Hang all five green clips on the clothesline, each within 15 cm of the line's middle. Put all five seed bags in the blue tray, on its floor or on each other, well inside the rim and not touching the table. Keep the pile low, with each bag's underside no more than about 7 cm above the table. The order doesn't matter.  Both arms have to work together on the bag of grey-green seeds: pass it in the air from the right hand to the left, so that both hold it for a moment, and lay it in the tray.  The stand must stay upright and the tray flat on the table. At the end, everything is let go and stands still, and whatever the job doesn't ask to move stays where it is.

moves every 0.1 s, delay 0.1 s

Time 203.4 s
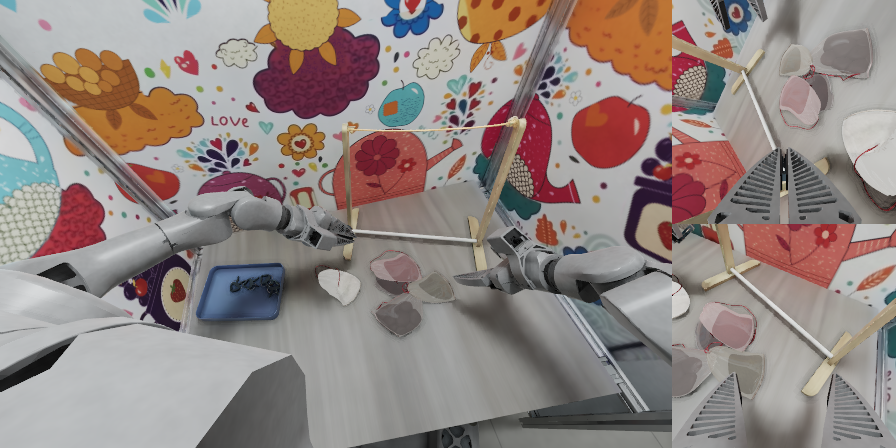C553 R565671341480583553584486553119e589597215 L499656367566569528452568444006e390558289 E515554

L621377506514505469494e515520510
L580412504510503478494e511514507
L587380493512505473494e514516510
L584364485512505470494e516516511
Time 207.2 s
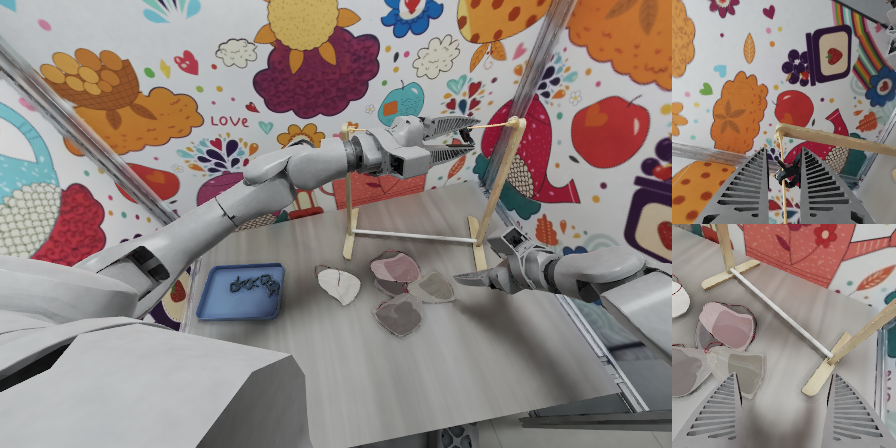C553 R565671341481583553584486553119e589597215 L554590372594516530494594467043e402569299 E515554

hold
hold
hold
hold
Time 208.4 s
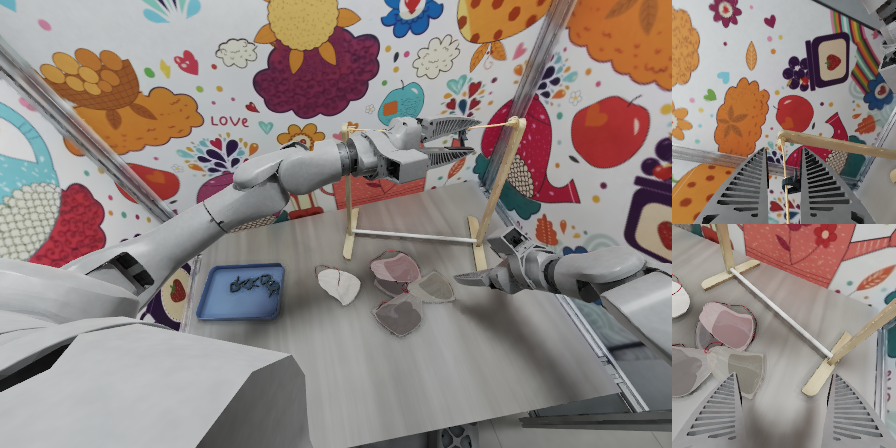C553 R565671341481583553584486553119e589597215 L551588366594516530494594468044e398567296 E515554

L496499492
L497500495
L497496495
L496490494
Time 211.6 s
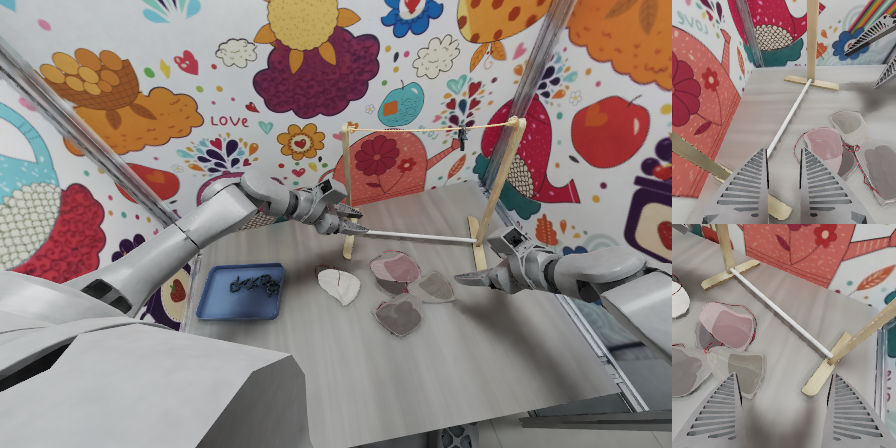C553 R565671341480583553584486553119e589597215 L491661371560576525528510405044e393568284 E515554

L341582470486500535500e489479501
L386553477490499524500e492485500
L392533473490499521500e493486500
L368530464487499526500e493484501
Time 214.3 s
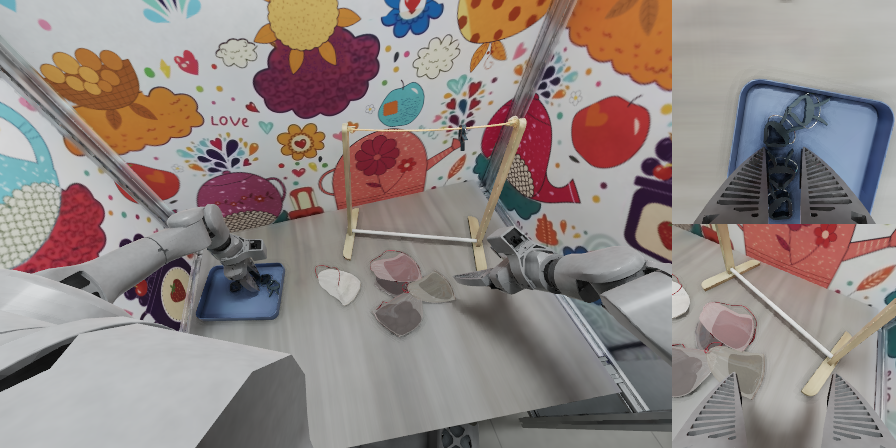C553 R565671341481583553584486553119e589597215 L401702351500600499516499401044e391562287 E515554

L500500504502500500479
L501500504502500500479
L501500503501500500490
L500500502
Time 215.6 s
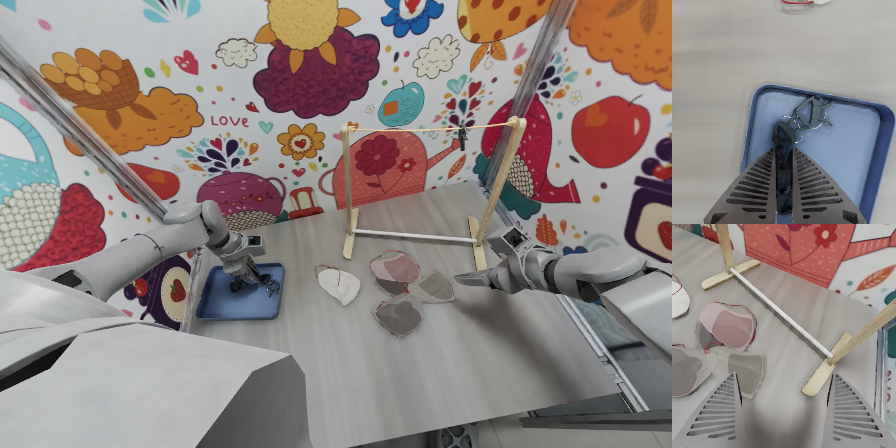C553 R565671341481583553584486553119e589597215 L402698353500600501516501401012e389559287 E515554

L496484500500500501494
L497485500500500500494
L499485497499500500494
L499492495499518501494
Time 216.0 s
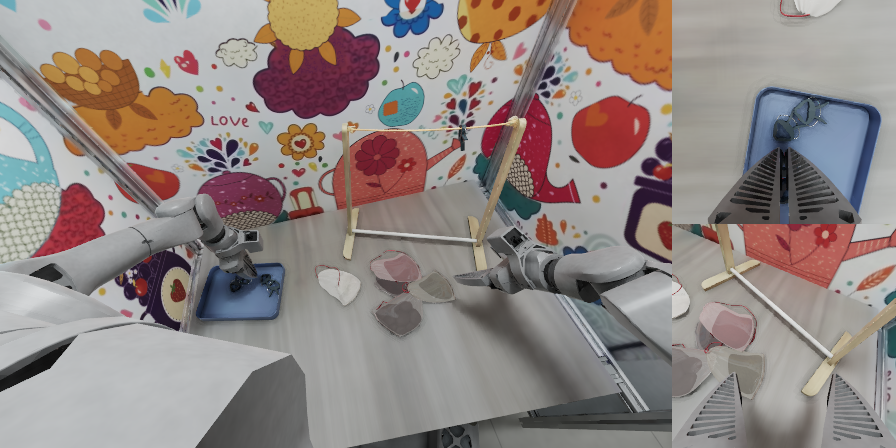C553 R565671341481583553584486553119e589597215 L401692354501600502516502401007e387554287 E515554

L499498495499536500494
L499499496498543500494
L498496501499543500494
L500495502500543500494
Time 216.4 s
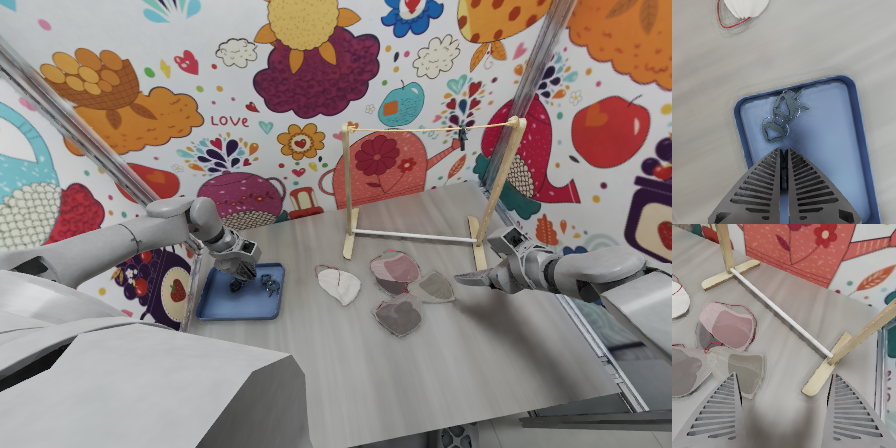C553 R565671341481583553584486553119e589597215 L401692351500600500468500405007e387550289 E515554

L500496504501543500494
L501496503500543499494e505503508
L502496504500542499494e506505510
L505499499499524499494
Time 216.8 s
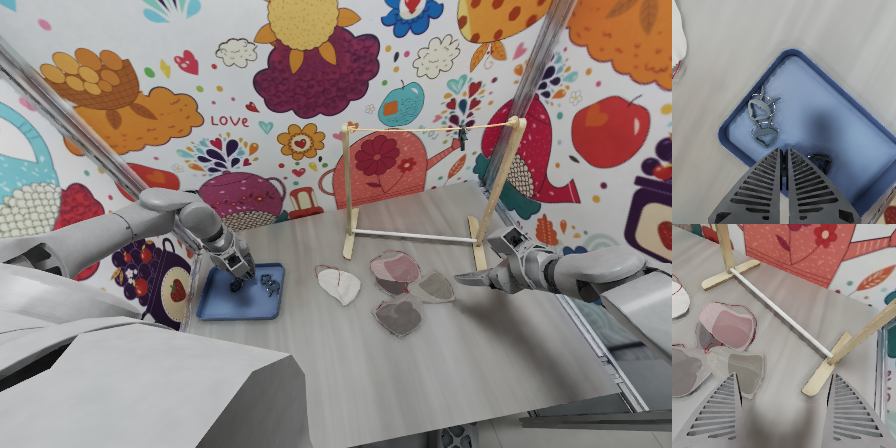C553 R565671341481583553584486553119e589597215 L400691352499600501418500443007e388549292 E515554

L505498500499507499494
hold
hold
hold
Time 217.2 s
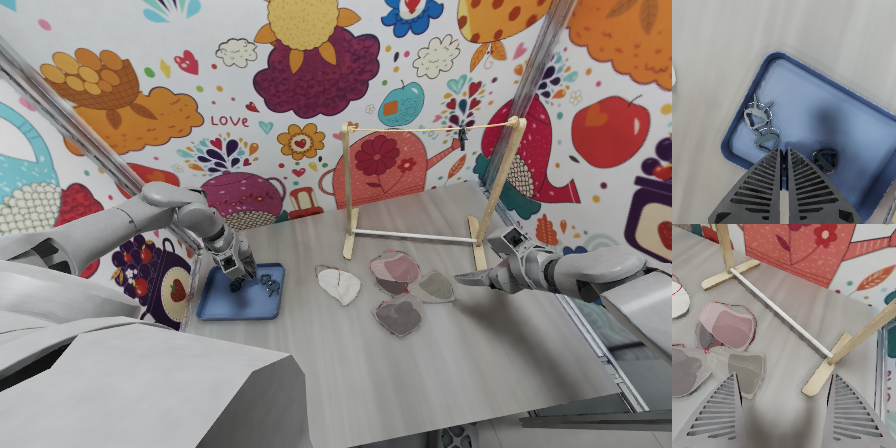C553 R565671341481583553584486553119e589597215 L401691352501600500411500454007e389550293 E515554

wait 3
L513499504501500497494e500501500
L551497515505500490494e501505499
L603488528509500479494e502509498
L646474533511500471494e504515498
L672449532512500465494e505519497
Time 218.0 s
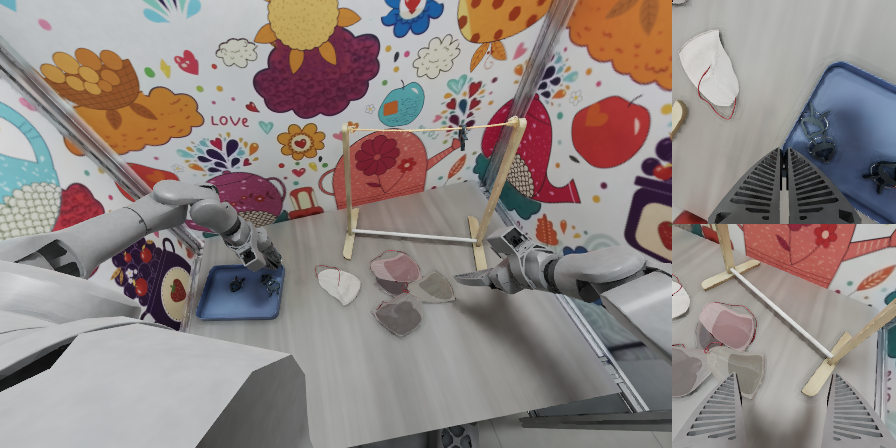C553 R565671341481583553584486553119e589597215 L438685362526596511415528456007e390553293 E515554

L608463517507500477494e503512497
L608446510507499475494e504513496
L646405512509498464494e505517494
L602430503506499475494e504513496
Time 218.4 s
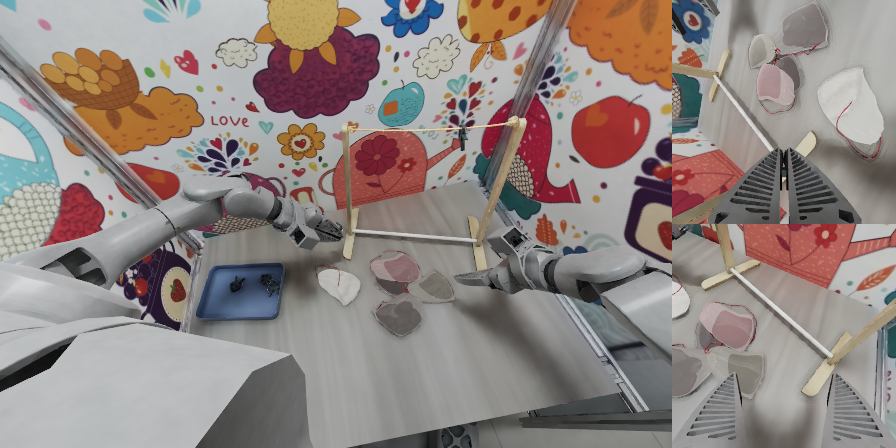C553 R565671341480583553584486553119e589597215 L485663370559578521432562461007e391558292 E515554

L587421498504498475494e504513495
L603383496505497466494e506517494
L568417493504499477494e504512495
L549424490502499480494e504511495
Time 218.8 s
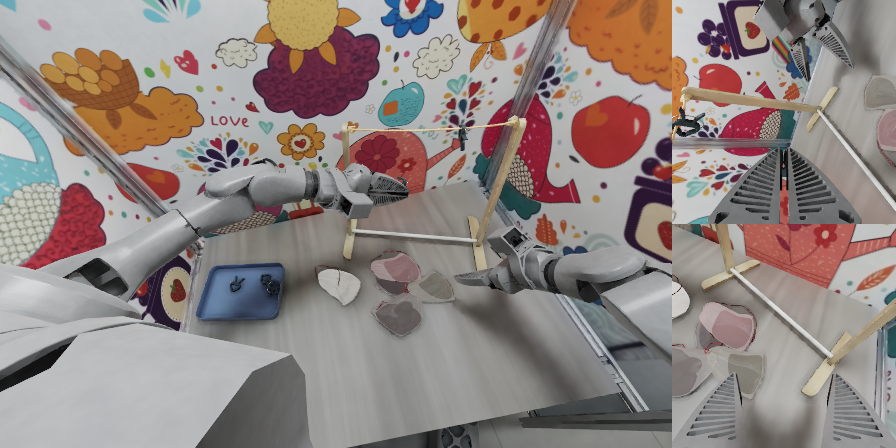C553 R565671341481583553584486553119e589597215 L525625369584546528464587465007e393564290 E515554

L551404489501498475494e505513494
L544407486501498477494e505512495
L523445490500499486494e503507496
L508479495500500494494e501503498
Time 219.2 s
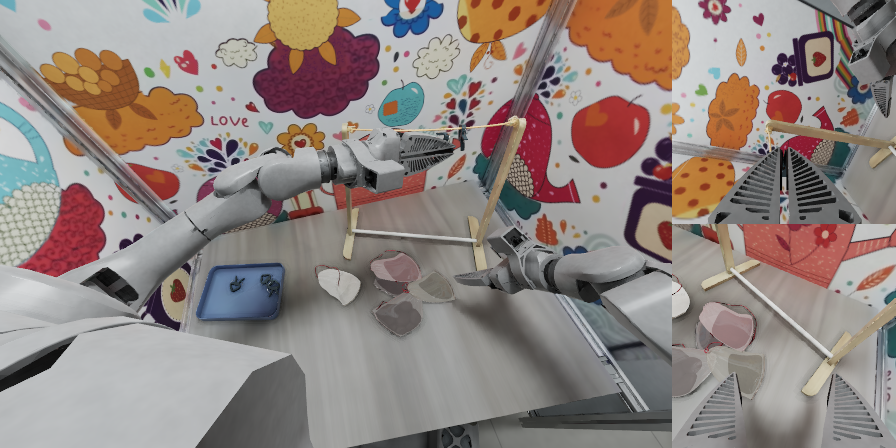C553 R565671341481583553584486553119e589597215 L543591365593519530491594467007e395568289 E515554

L501496499
hold
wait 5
L501501505
L502503510
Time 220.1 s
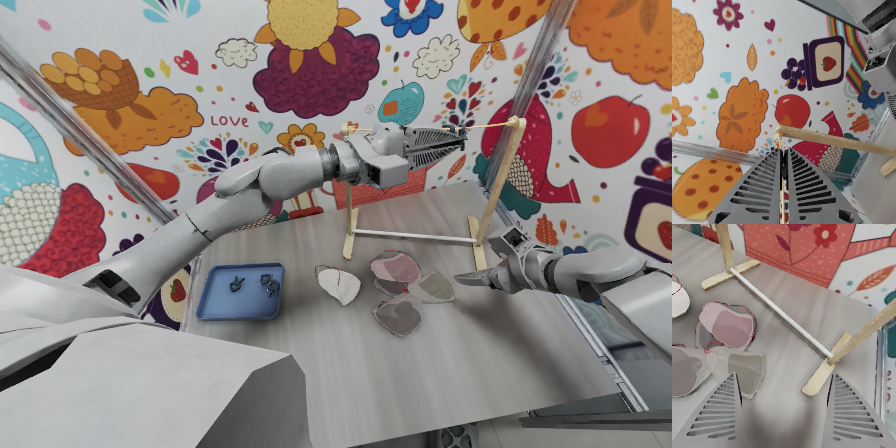C553 R565671341481583553584486553119e589597215 L544588365594516530494594467006e395569289 E515554

L503503515
L503503516500499501494
L502504516
L502507515
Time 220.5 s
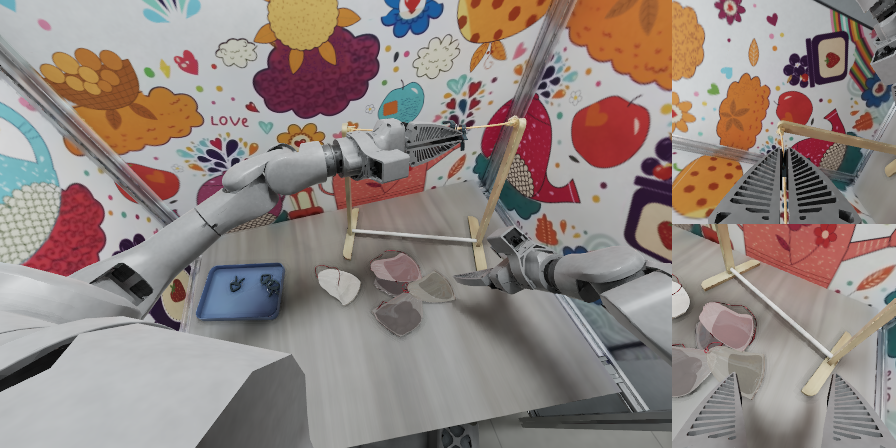C553 R565671341481583553584486553119e589597215 L545589370594515531496594466006e398570291 E515554

L501505509
L500503504
L500503501500500502517
L500504500500500502517
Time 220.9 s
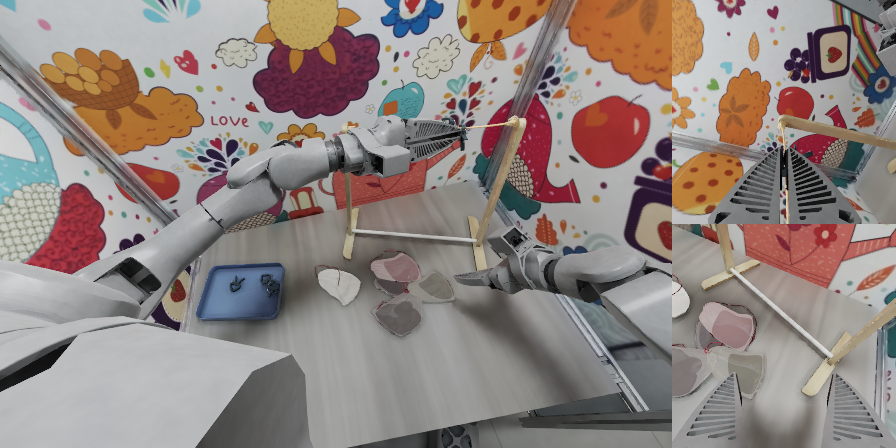C553 R565671341481583553584486553119e589597215 L546590373594516531496594466008e399571293 E515554

L500503500500500501513
L499504501
L499503501
hold
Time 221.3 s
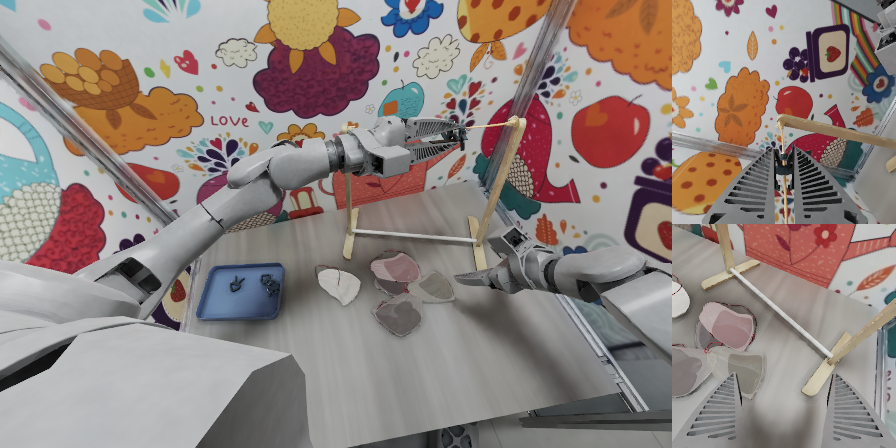C553 R565671341481583553584486553119e589597215 L546590373594516531495594466023e399571293 E515554

hold
L500501499500500500522
L500500499500500500522
L500500499500500500512
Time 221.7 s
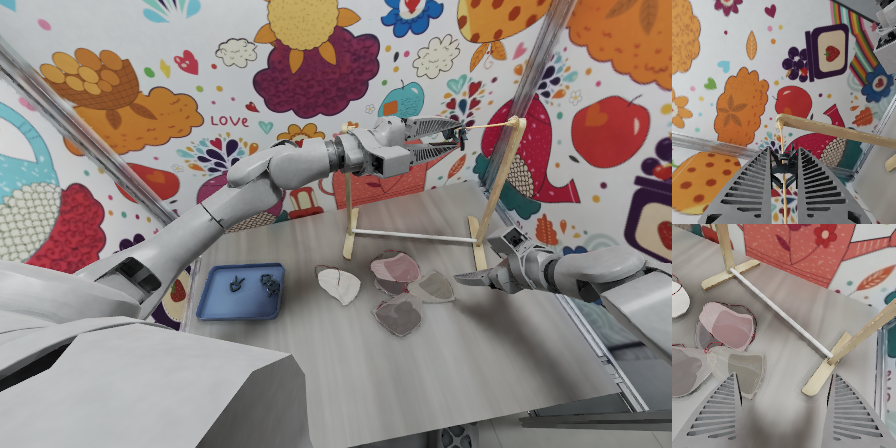C553 R565671341481583553584486553119e589597215 L546591373594517531495594466038e399571293 E515554

hold
hold
hold
hold
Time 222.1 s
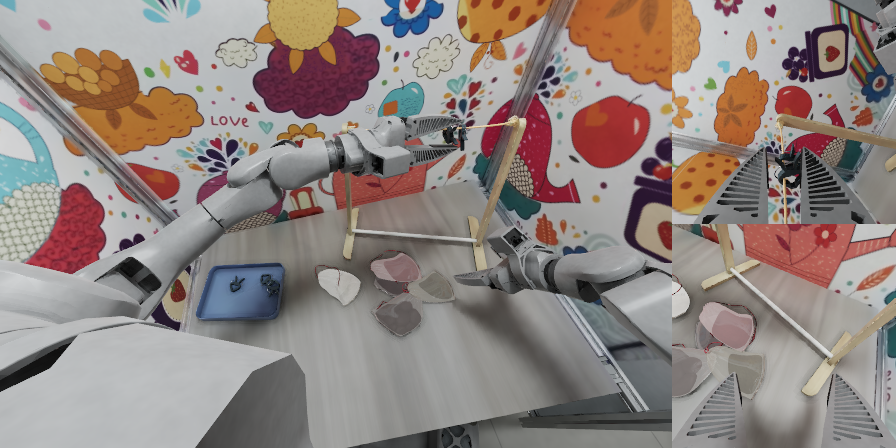C553 R565671341481583553584486553119e589597215 L546591373594517531495594466044e399571293 E515554

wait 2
L497498495
L495496490
L494496489
L495496489
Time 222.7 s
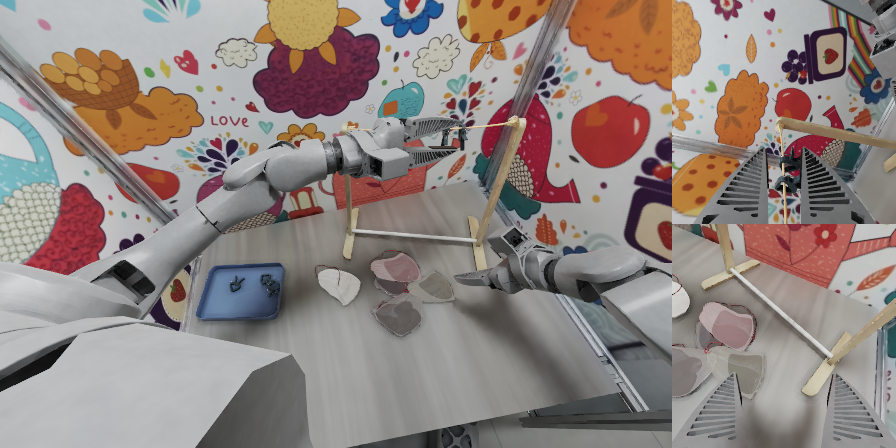C553 R565671341481583553584486553119e589597215 L545590370594517531494594467044e398570292 E515554

L495496491
L496496492
L496495493
L496495494
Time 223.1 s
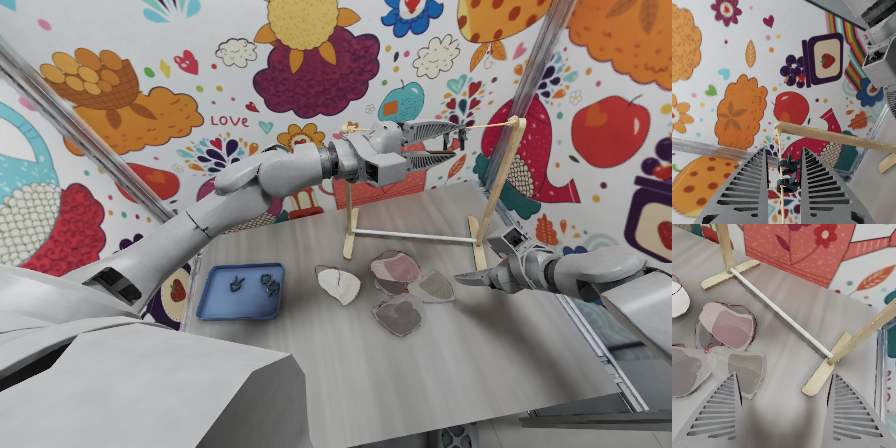C553 R565671341481583553584486553119e589597215 L543589366594517531493594466044e395568289 E515554

L498496497
L498491498
L497485497
L496486495
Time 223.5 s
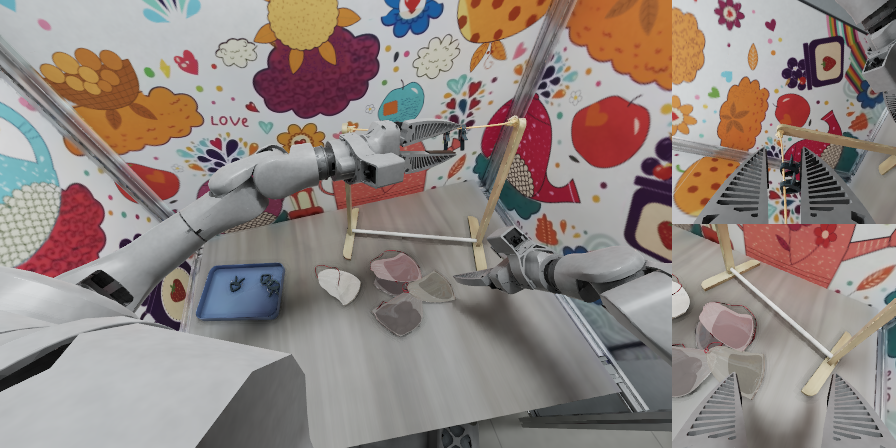C553 R565671341481583553584486553119e589597215 L542586365594517531494594467044e393567287 E515554

L496488494
L497491494
L498497497481497494500
L499501499462493488500
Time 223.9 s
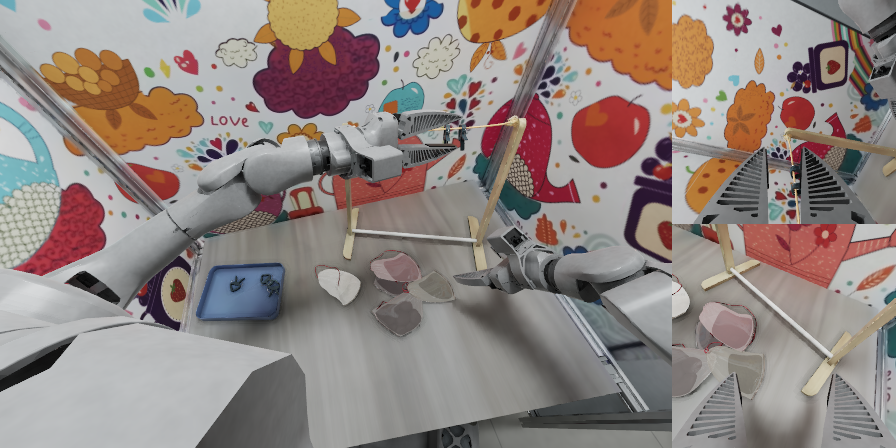C553 R565671341481583553584486553119e589597215 L541581363594516531497592462044e392565286 E515554

L500502501456492486500
L500502499456492486500
L500502500456492486500
L500503499456492486500
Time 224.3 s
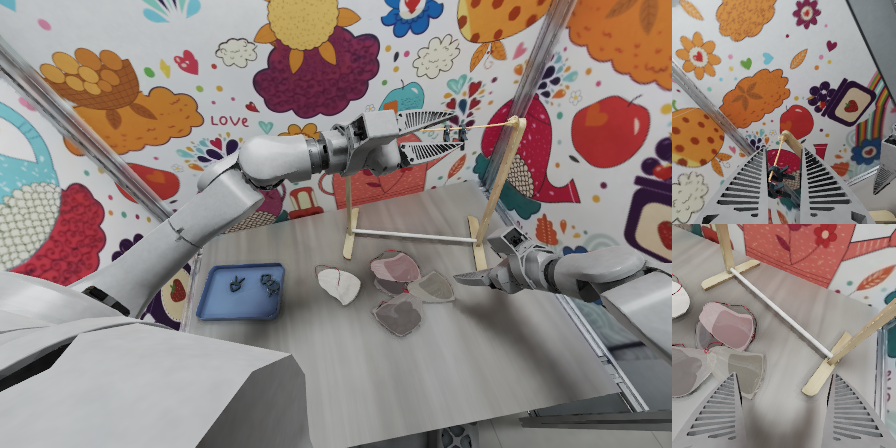C553 R565671341481583553584486553119e589597215 L540581363594517531518551416044e394571282 E515554

L500502500456492486500
L500501501456491486500
L500500503456491486500
L501500502456491485500
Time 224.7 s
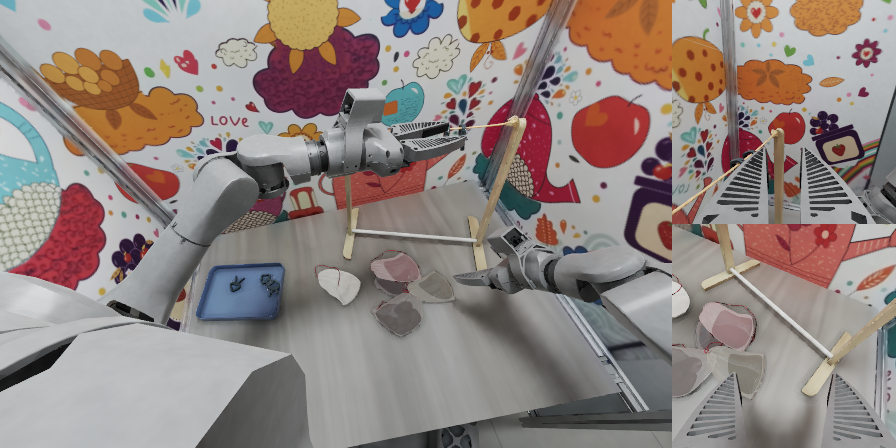C553 R565671341481583553584486553119e589597215 L540581362594518530532485407044e400581278 E515554

L500501504456491486500
L501501503456491486500
L502499502475495492500
L503499501492499497500e505503501
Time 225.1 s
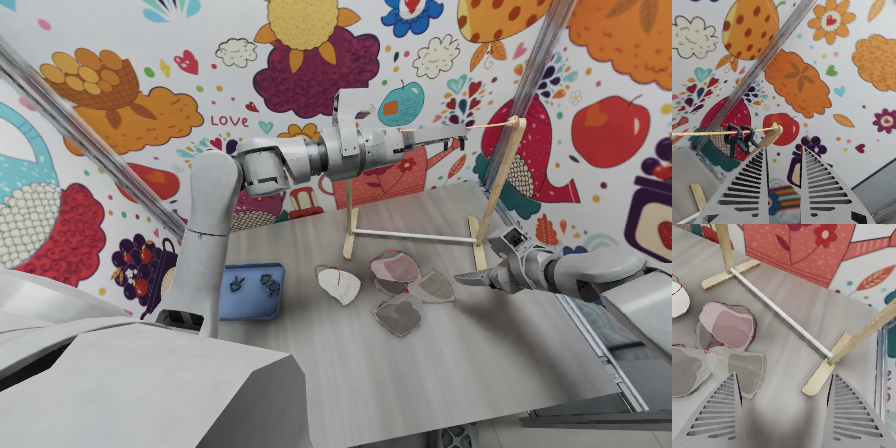C553 R565671341481583553584486553119e589597215 L540582362594518530534430437044e414593276 E515554

L500499503e494496502
L498501504
L499499502
L500498502
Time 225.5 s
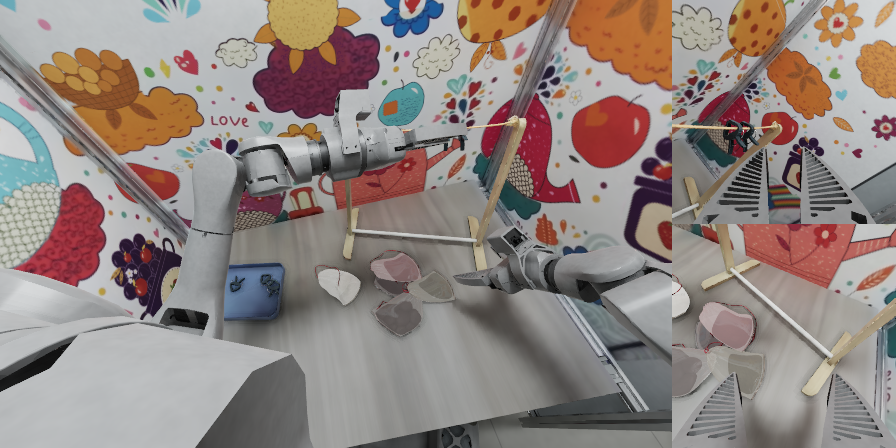C553 R565671341481583553584486553119e589597215 L541582362594518530533427440044e416593276 E515554

L500499501
L500499501
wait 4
L498512500500500503500e496497501
L492546503500502512500e486489508
L476589507500504524500e475478517
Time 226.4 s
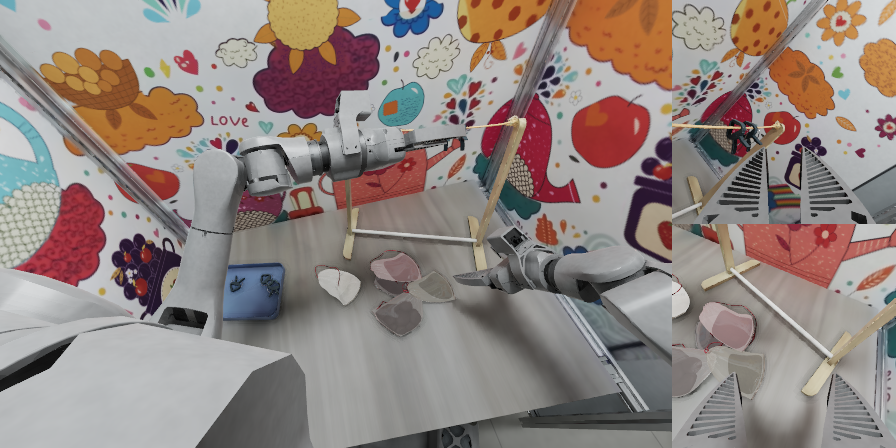C553 R565671341481583553584486553119e589597215 L540586363593522530536429440044e414591278 E515554

L449620512499505534500e466466523
L415632514498504540500e463457525
L383626517498503542500e464452522
L422569511499501525500e479469512
